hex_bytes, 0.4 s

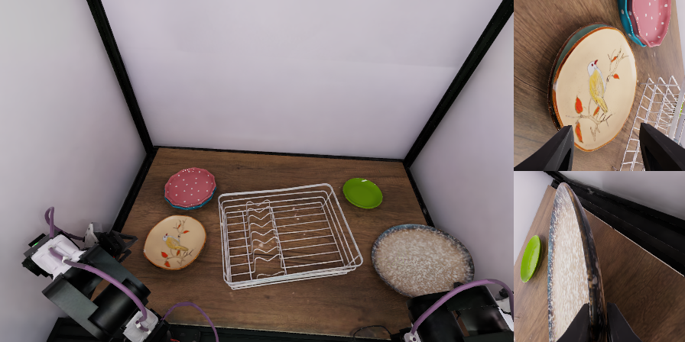R 586 768 264, 18 50 85, 47 71 -52, 8. L -350 730 361, 43 65 63, 49 -75 44, 44. Camera 859, 2 74 67, 100 -2 0

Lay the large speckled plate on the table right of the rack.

77893D83A8307C7938FFF8008008008008008007BE
